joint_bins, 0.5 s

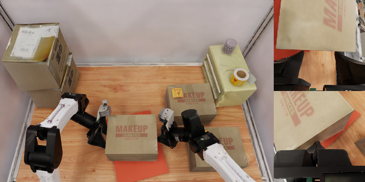R joints 22 78 48 -17 -40 -12, 266 -89 135, 25 79 -56, 82 -48 -31, 0. L joints -7 117 85 -84 61 76, 271 133 114, -32 -84 -43, -79 -1 61, 87. Camera -6 -5 1027, 49 1 -87, 0 -100 -1

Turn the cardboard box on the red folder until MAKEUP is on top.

128 142 101 172 128 129 0 123 129 109 163 118 105 255
